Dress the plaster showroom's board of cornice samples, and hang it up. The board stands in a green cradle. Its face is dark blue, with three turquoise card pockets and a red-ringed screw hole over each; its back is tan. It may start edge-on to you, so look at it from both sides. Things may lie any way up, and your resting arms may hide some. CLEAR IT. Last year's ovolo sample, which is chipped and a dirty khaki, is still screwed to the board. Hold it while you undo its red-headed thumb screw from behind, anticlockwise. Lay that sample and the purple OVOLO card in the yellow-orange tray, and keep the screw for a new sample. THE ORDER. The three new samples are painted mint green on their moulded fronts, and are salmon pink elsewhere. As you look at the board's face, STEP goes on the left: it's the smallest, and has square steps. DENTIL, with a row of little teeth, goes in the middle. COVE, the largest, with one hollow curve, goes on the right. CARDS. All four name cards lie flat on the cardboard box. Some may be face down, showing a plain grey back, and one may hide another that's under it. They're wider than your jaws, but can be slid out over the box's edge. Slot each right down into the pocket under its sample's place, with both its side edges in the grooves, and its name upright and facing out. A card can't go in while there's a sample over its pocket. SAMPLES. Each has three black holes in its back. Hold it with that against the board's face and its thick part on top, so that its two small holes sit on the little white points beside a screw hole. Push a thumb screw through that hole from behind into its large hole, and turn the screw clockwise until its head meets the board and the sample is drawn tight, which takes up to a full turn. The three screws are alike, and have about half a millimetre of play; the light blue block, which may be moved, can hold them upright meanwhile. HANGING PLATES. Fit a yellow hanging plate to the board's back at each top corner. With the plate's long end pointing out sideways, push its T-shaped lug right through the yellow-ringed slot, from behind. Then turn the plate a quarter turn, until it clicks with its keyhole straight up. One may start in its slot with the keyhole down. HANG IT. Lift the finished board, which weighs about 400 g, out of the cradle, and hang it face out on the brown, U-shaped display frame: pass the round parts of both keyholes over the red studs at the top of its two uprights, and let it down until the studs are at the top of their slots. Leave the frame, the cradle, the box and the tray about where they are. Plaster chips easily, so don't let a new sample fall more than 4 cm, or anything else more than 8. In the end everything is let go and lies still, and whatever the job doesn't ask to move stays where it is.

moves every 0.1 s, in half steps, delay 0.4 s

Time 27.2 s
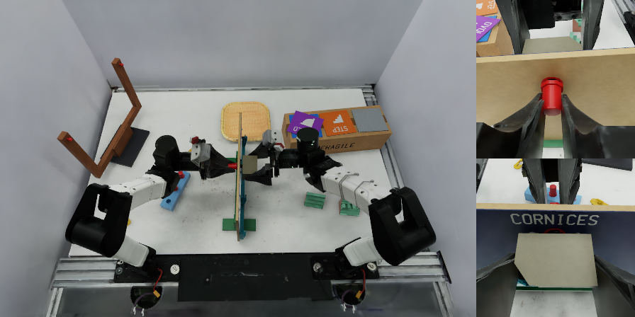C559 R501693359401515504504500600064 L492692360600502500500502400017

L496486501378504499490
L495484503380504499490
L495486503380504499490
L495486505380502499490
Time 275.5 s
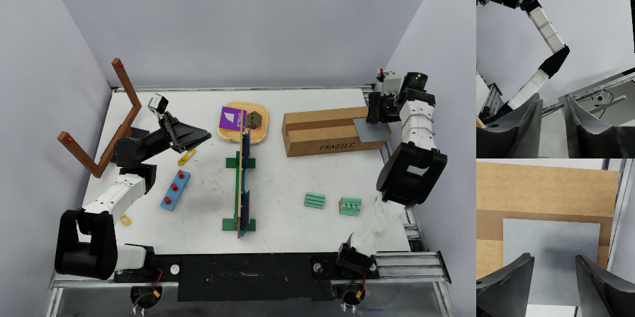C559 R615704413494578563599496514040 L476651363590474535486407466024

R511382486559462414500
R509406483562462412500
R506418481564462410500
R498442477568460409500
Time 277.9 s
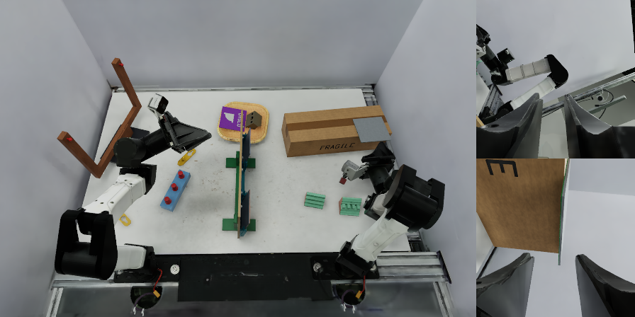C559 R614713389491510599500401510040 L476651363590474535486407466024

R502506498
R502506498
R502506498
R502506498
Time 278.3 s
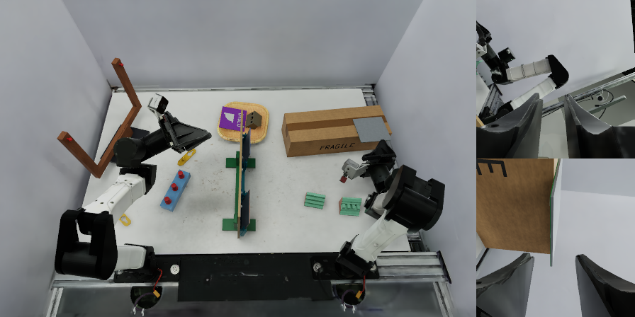C559 R614712390491509599499400509040 L476651363590474535486407466024

R502506498
R502504498
R502504498
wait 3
R503502505500502500485
R504504511498502502485
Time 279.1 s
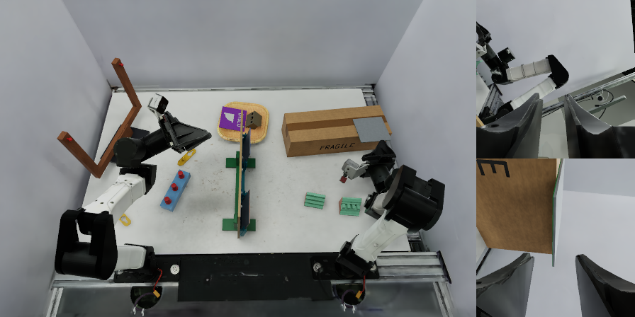C559 R614712389491510599499400510040 L476651363590474535486407466024

R502506521498502502489
R498506530
R497508526
R497516524
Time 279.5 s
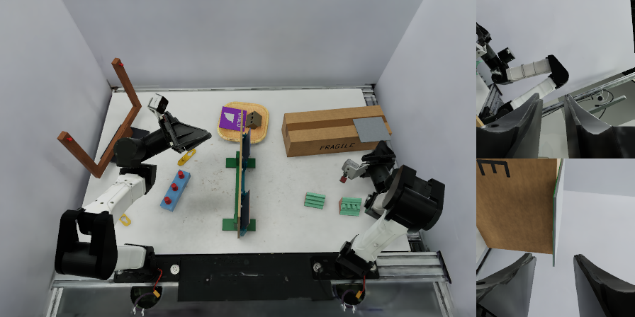C559 R614712389491510599499400510031 L476651363590474535486407466024

R498522520
R498520522
R496518520495500503500
R496516520
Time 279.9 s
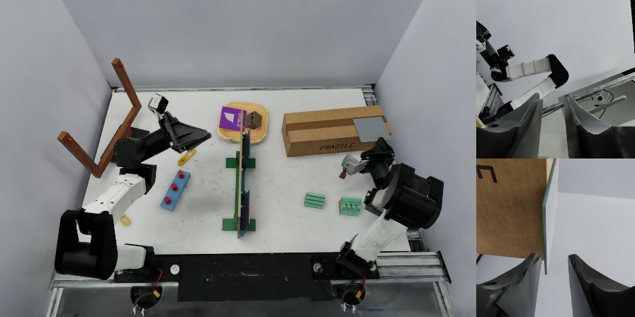C559 R614710393491509599498400508026 L476651363590474535486407466024

R496514520498498502500
R497516518
R498516512
R498514508
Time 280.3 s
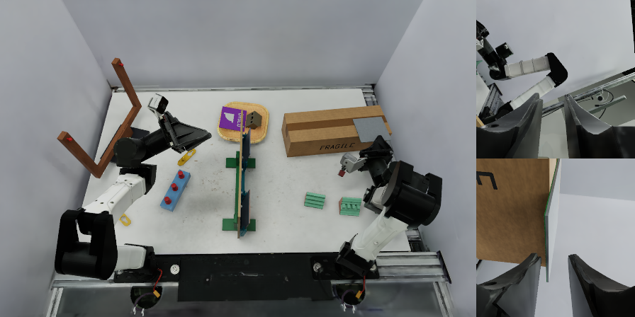C559 R614711395491509599498400509026 L476651363590474535486407466024

R497512506
R497512506
R497512506
R497510506
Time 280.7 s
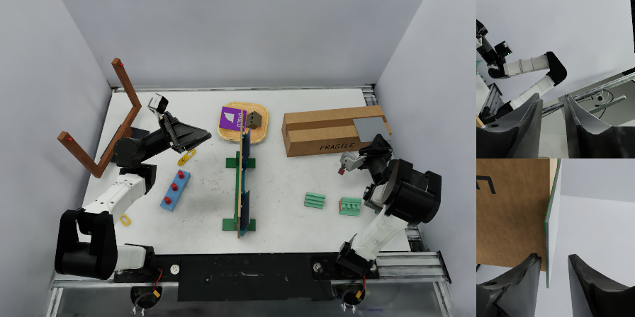C559 R614712397491509599498400509026 L476651363590474535486407466024

R497504504
hold
R500498500500500500475
R502498500500502500475
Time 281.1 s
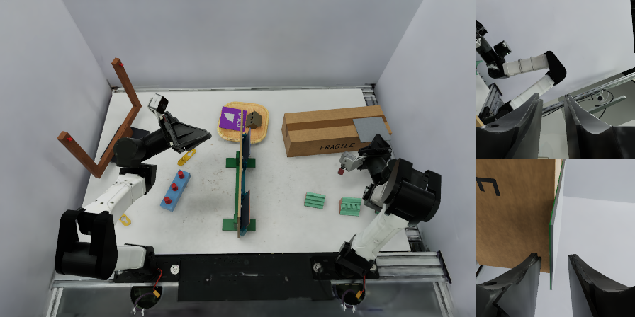C559 R614713397490510599499401510026 L476651363590474535486407466024

R502498500500502500485
R500508498
R499510496
R501510496
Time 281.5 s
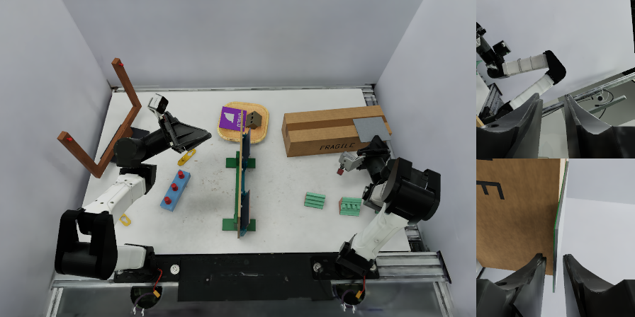C559 R613713398490510599498401510010 L476651363590474535486407466024

R501510496
R499510496
R499510496
R501510496
R501512496
R501510496
R501510496
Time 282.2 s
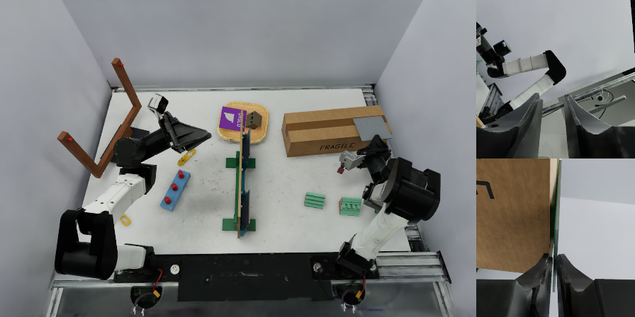C559 R613712398490509599498400509003 L476651363590474535486407466024

R501510496
R501510496
R499510496
R501510496
R501510496
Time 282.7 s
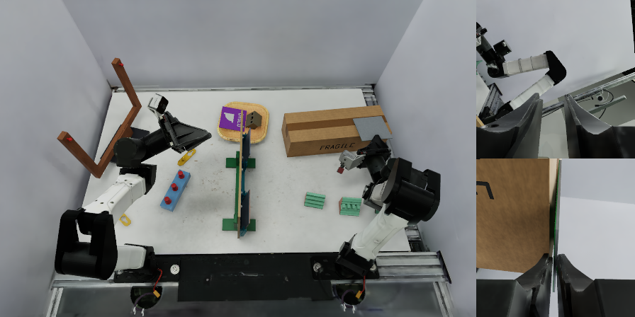C559 R613712398491509599498400509003 L476651363590474535486407466024

R499510496
R501508496
R498508498
R501508496
R500506498
R498506498
R498506498
R500506498
R500506498
R500506500
R498506500
R498506500
R498504500
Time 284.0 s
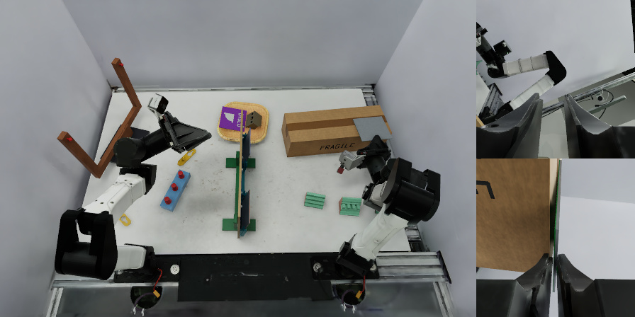C559 R613712398491509599498400509003 L476651363590474535486407466024

R501490494497500506498 L499510518462490505518
R504476489493502507498 L496522534425480510518
R483470482490502512498 L495514536406472514513
R463466479489502516498 L496500532403468518500
R428446474494498519498 L491514515400464522500
R399420473501494518498 L491540496393466526500
R379392473507492518498 L488536477403466526500
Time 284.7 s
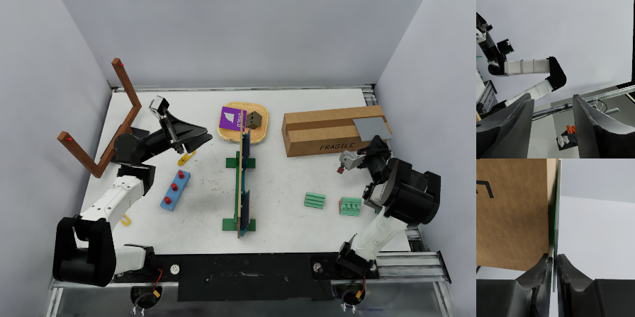C559 R613711397491512599500401512003 L475652365589482542489402483041

R381366475516492513498 L485514462420468525500
R388346478524496511498 L500508467441480519500
R395342476527498509498 L516514479459490514500
R396330478531500510498 L518526489469496510500
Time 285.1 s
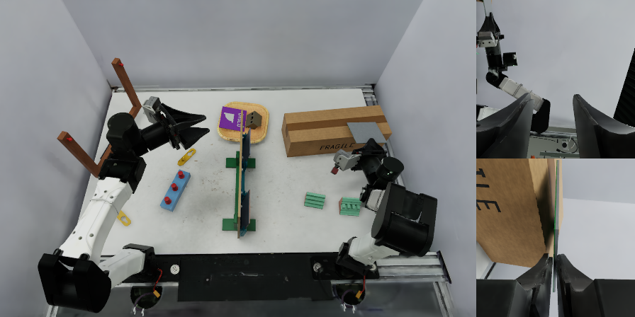C559 R603707391490519598508402520003 L474648367581508558495402521041

R398306480537500511498 L515524499478498506500
R398276480548502515498 L504510499487498502500
R395262476557504521498 L503494496
R382284465558500527498 L505486495
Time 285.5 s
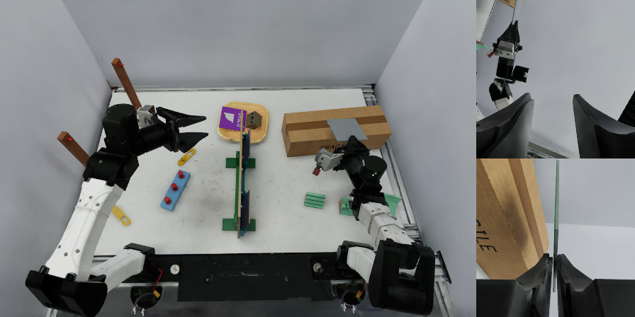C559 R582694385482517597511403519003 L474647363574530560500411545041

R374306457556498535498 L505484495
R367338450553496541498 L505484495
R365352450552494547498 L505490497
R365356450551494553498 L504496499
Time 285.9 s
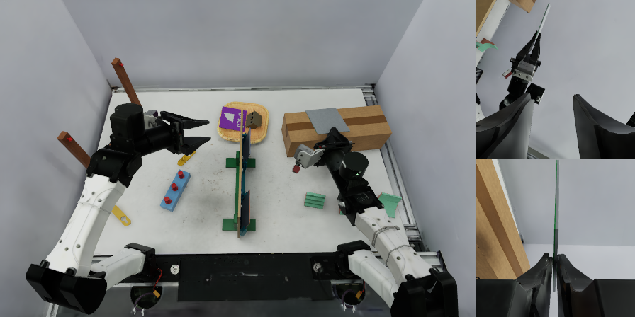C559 R561676382476509597513402512003 L475651364572537559502414552041

R367358450550494558498
R363360449546492560498
R357362448543490561498
R378368456538490558498
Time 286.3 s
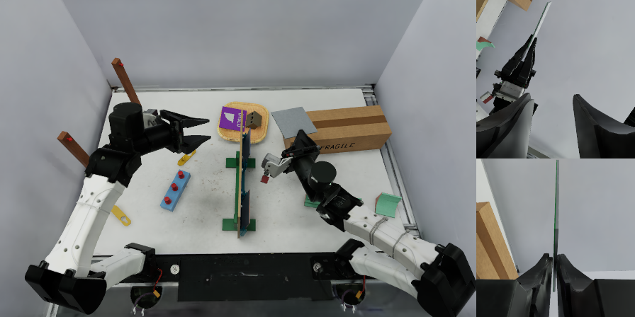C559 R535672375465502594514401507003 L475649363572536559501414551041

R397376462533490553498
R450372476529496550498
R481372484525498548498
R500376488524500545498
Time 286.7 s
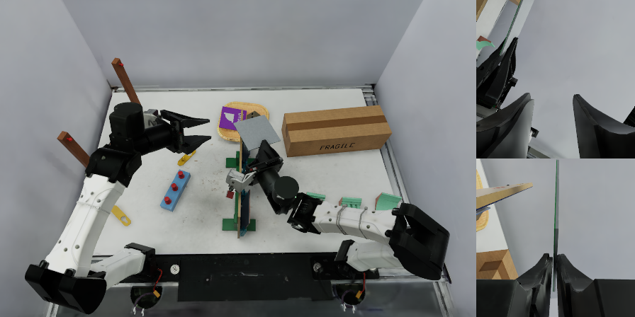C559 R508674368456495590518402503003 L475649363572536559501414551041

R504380491522500543498
R502384490521498541498
R498386489521498541498
R500394488519496538498
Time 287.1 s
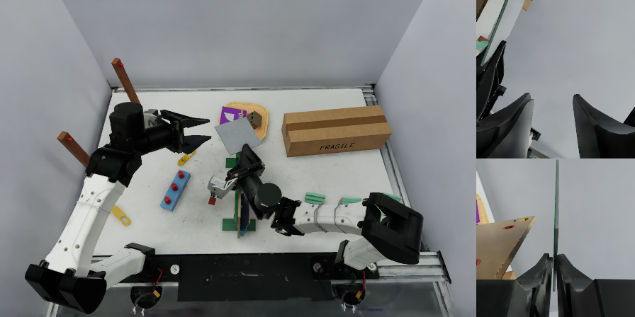C559 R498673365455490588522403500003 L475649363572537559501414552041

R504414489516496534498
R510442492512498525498
R509460494509498518498
R507472495506500513498
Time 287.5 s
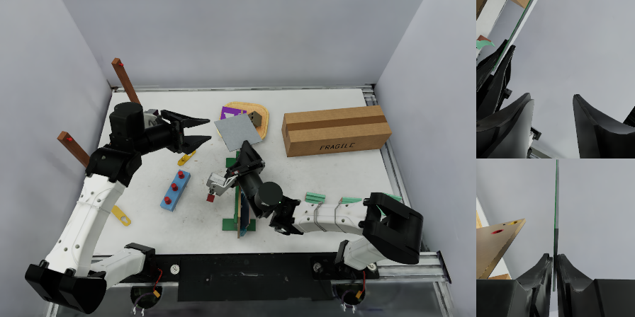C559 R497668365456484588528404497003 L475649363572536559501414552041

R505482497504500509498
R502492498
hold
hold
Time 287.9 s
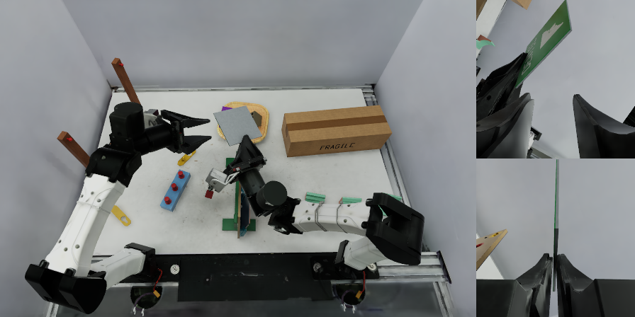C559 R498660365458475587537408492003 L475649363572536558501414552041

R498506502
R498506502
R498506502
R498506502
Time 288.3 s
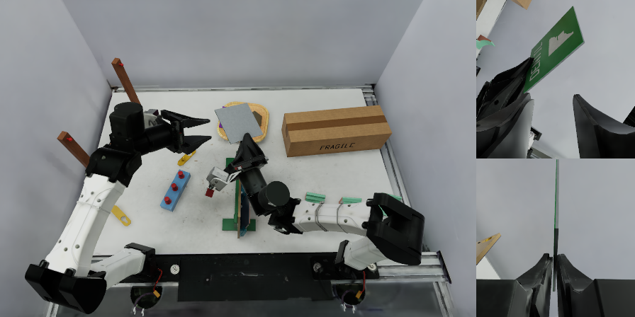C559 R498658364459472587541409490003 L475649363572536558501414552041

R498506502
R498506502
R498506502
R498506502
R498506502
R498506502
R498504502 L506502501524514515500
L514504501547528529500
L518506503562538538500
L519508506567540541500
L519508506567540541500
L518508503567540541500
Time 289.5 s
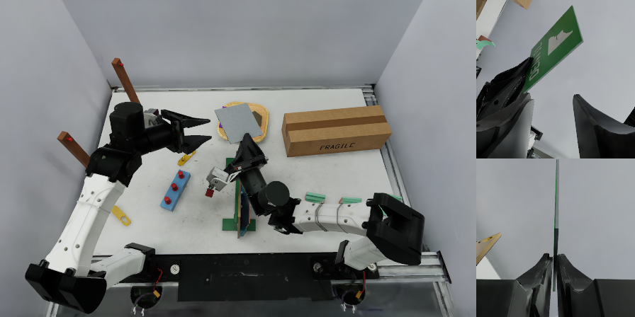C559 R498658364458473587540409491003 L476649363573536558504413549041

L519502506560536538500
L519500508553532533500
L513498507539522522500
L505502505526512515500
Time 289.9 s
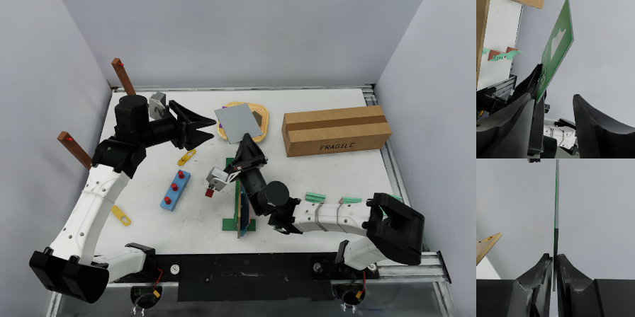C559 R498658364458473587540409491003 L478650365577534554526406522041

L509508508517506509500
L516508511511504506500
L523510517509502504500
L524514521507500505500
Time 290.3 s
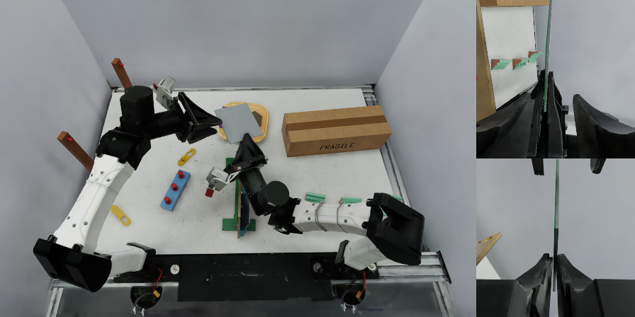C559 R498658364458473587540409491003 L481649367580533551539408497041

L523514521505500505500
L523516521503500505500
L513510517
L506504511506496503500
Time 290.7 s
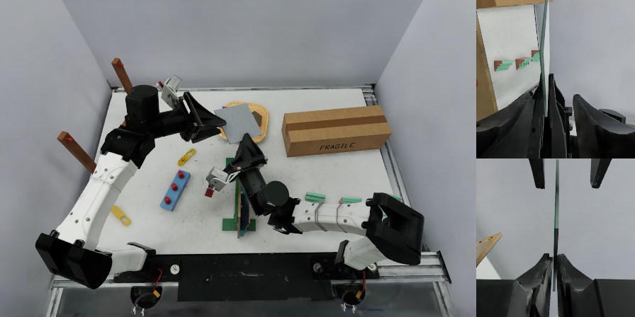C559 R498659364458473587540409491003 L484650368581532549540409493041

L498498508506496503500
L497496506506496501500
L497498506506496501500
L495498505506496503500
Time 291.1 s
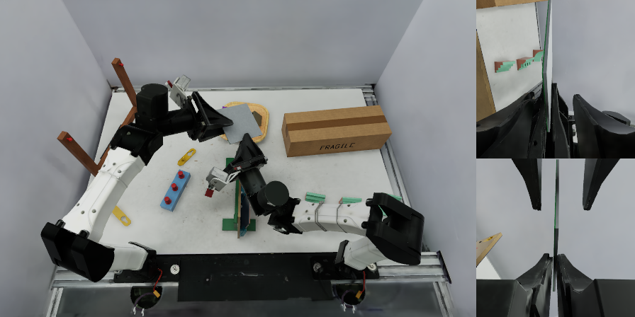C559 R498659364458473587540409491003 L488653370581533547541409493041

L495500503504496503460
L496502499502498502460
L498500498502500502473
R500506500 L499498496
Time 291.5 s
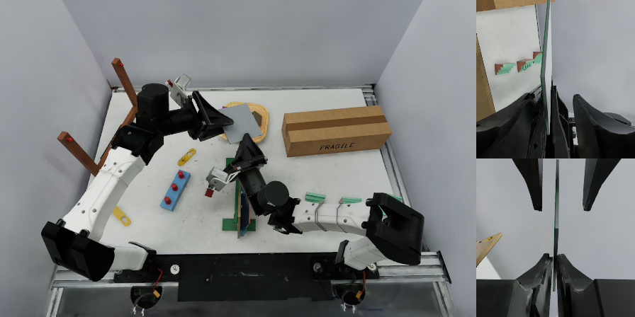C559 R498659364458473587540409491003 L488653371581533548541409492041

R500506500 L499498496
R500506500 L499498496
R500506500
R500506500
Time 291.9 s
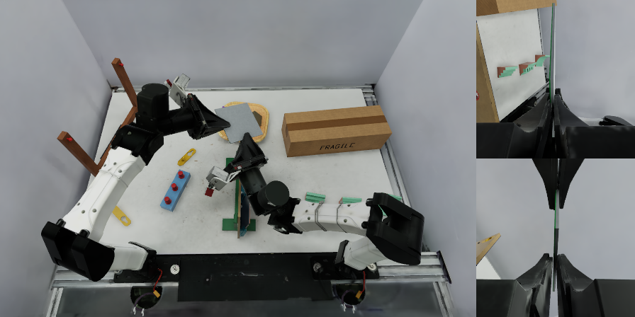C559 R498658364459472587541409490003 L488653371580533550543410492003

R500506500
R500506500
R500506500
R500506500
R500506500
R500506500
R500506500
R500506500
R500506500
R500506500
R500506498
R500506500
R500506500
R500506500
R500506500
R500506500
R500504500
R502504500
R502504500
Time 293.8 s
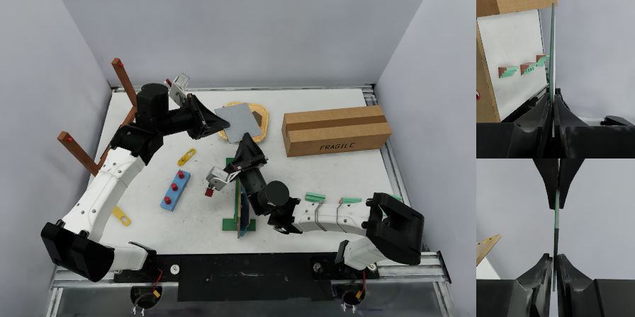C559 R498658364458472587541409491003 L488653371580534550543410491003

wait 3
R502502500498500498522
R502502500498500498522
R502500500500500500519
R502484498502500509500 L501498506
R502480498502500511500 L501498506
R502480498502500511500 L501496506
R504482501502500511500 L501496506
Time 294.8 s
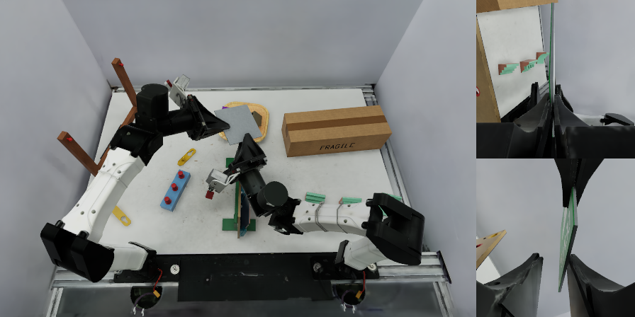C559 R498661364457476587536407492023 L488653370580534549543410492003

R510478500504504511500 L501498506
R514476501504506513500 L501498506
R525484478504506513500 L504482513511496494498
R535494458502506509500 L504470519518496491498
R522520437497496504500 L490456541534488484498
R506546424491486496500 L472448560545480478498
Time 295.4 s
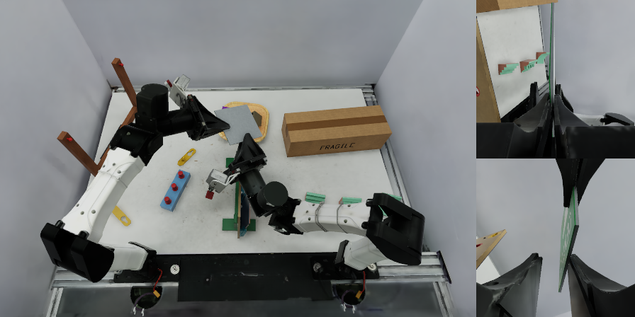C559 R498660364457475587537407492024 L488653370580534549543410491003

R475532461481478502518 L439458576556468472498
R451510499471474513518 L410472589561456469498
R425468541457472531513 L382484585561446467498
R401430560449466545500 L365480576562440465498
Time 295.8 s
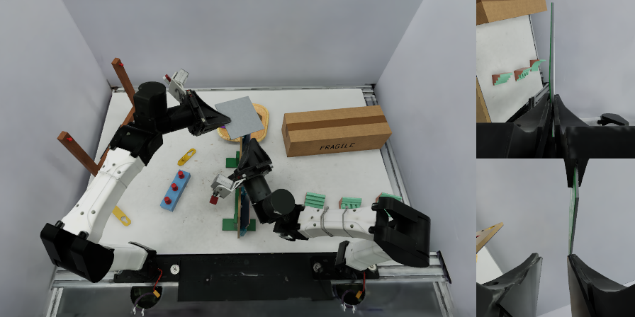C559 R501661358458474587540409492024 L489647372582524552538409482003

R399406568436462557500 L361486557546428460498
R400420566424456557500 L360494542531418453498
R424432557411456558500 L414484504514424439498
R444432548401456560500 L460474476501430431498
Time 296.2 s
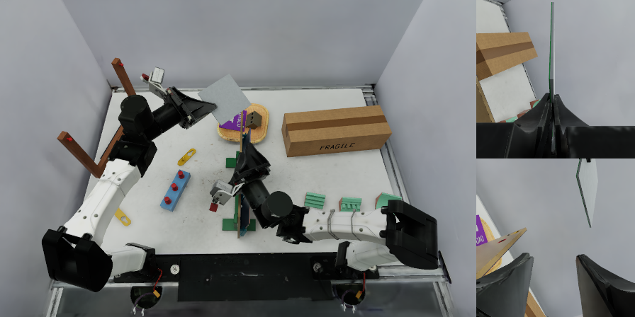C559 R497660358452481586546411506042 L477645382573498569531412464003

R477430524396460564500 L485476450490438423498
R499426504391464567500 L485492438481442419498
R515438485393466571500 L457514437473446415498
R521446476394468573500 L447528435470454413498
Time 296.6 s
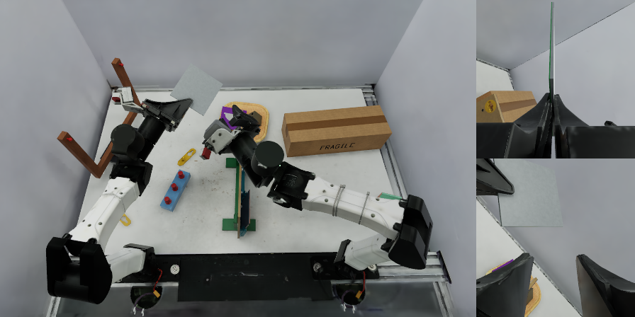C559 R487637371445486583570438536042 L461645386544475586525411461003

R519500473393472571500 L486554455466472422498
R515538474389474566500 L529572477465486430498
R511582476386478564500 L578606509462498452498
R515590472386482564500 L613636528463504470498
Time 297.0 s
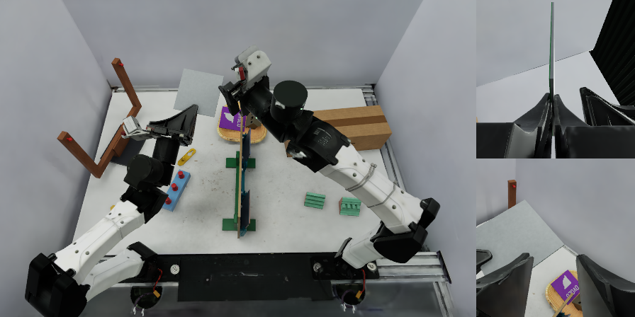C559 R491615375438495578578489561042 L467636370519464591494407464003

R521588465388488564500 L607636527468506488498
R526576460390492564500 L589616515475504493498
R530558459391498567500 L540566506485500493498
R532552461393502567500 L511538504491496494498
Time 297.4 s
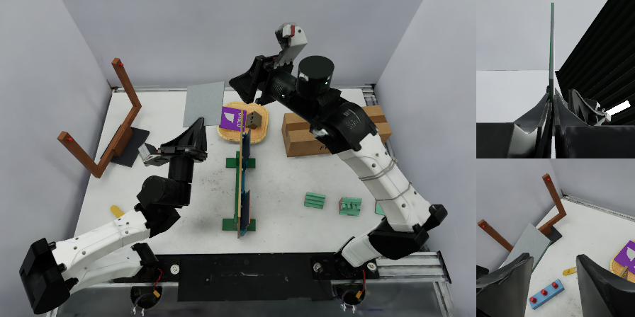C559 R498618375432510573569543558042 L475640362509470595461411476003

R534548462392506565500 L497528507494494501498
R535548464392508565500 L497526507493494503498
R538546473401512560500 L498530508493494507498
R542548482408516556500 L500532508492494509498
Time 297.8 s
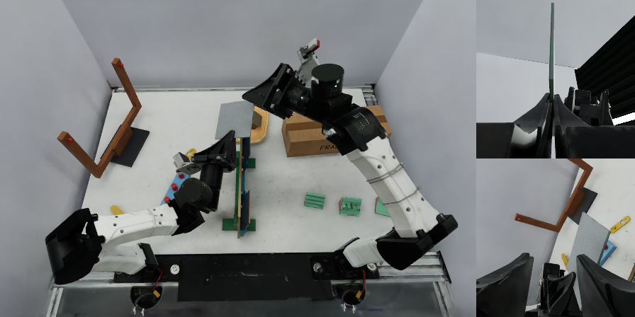C559 R505631373429525565550583523042 L490654364514481597457410488003

R521544488427510543500 L500532508494496509498
R501542494443506532500 L503530507494496509498
R487528493465498522500 L505526505494498509498
R485514495481496515500 L502520502497498507498
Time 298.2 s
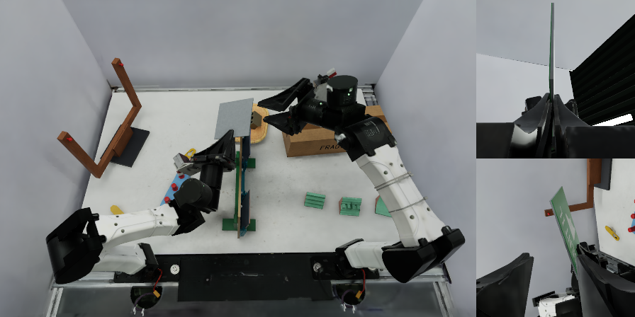C559 R513640371426534558523594475042 L489654364512480597454412488003

R489498496492496509500 L502516500497500506498
R491492496499496506500 L502512498
R491494496499494504500 L502510498
R491494496501494504500 L502504498
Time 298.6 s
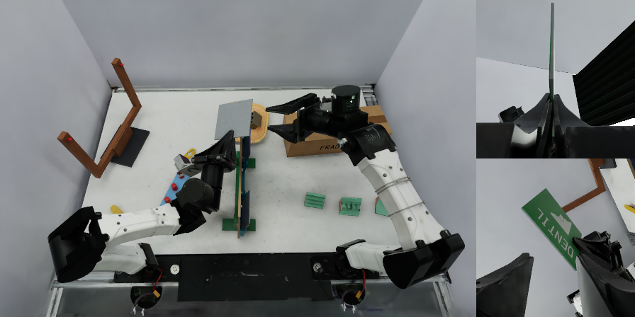C559 R516647371425539553508585449042 L489656365510482598456411488003

R491494496501494504500
R492496498
R494500499
R496504501
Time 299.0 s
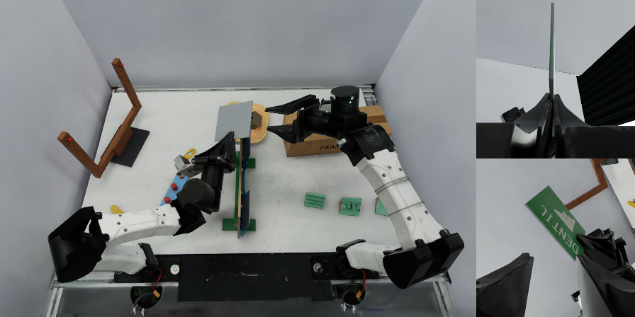C559 R516647371424538553506585447042 L489657365510483598458410489003

R498506502
R498508502
R500508502
R500506502
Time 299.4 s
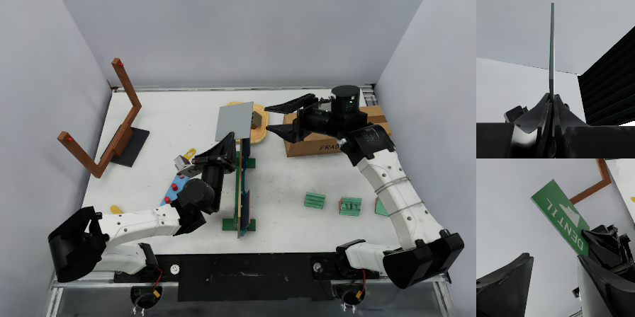C559 R515645370422536552505585448042 L489658365511484598458410490003

R502506502
R500506502
R502504500
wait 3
R494502499525490485500
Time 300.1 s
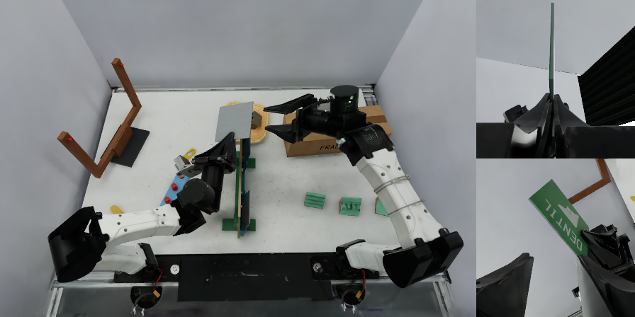C559 R515646370422537551506585448042 L489658365511484598458410490003

R488504498550478471500
R484504499564470463500
R482500501573466461500
R483488503574466463500
R482474501578466464500
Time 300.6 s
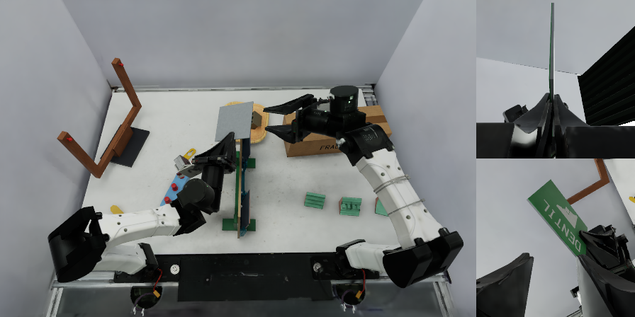C559 R514647370422537551508586450042 L489658365511484598458410490003

R480460500573468471500
R480458498566470476500
R487462504550482483500
R495466507536490491500
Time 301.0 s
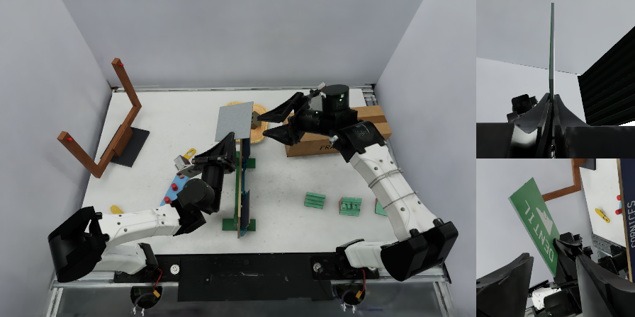C559 R511652370421539547530592475042 L489658365511484598458410490003

R490472510525496495500
R485474515521498498500
R476478520518500499500
R473478523516502501500
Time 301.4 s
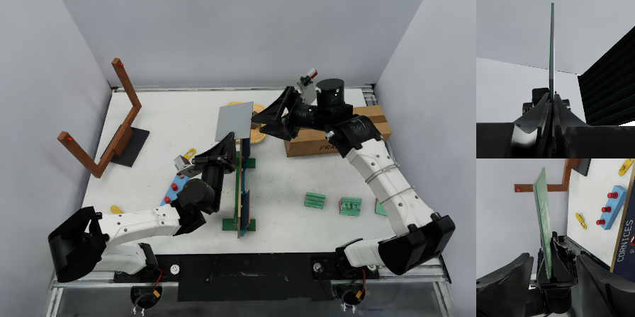C559 R508650370419537545542591501042 L489658365511484598458410490003

R475478524516502501500
R475478524514502501500
R484476519512504500500
R491470517512504500500
